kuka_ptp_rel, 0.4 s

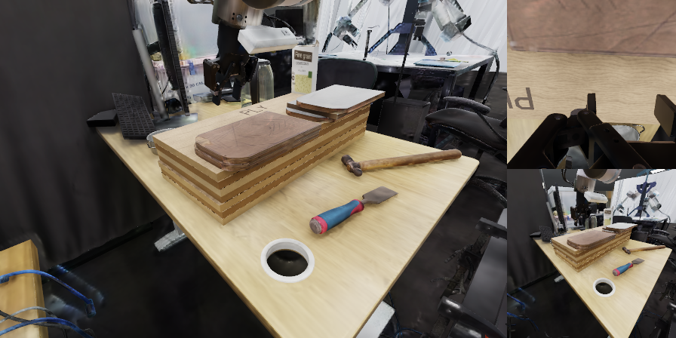R joints 19 20 -1 -108 -3 148 10, 682 205 211, 34 7 -94, -16 99 1, 61. Camera 164 513 357, 70 -51 -50, -61 -79 -4

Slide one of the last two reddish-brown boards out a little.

PTP_REL {A1 0.27, A2 0.77, A3 -0.29, A4 -0.50, A5 0.11, A6 1.37, A7 -0.18}
GRIP(60.1)
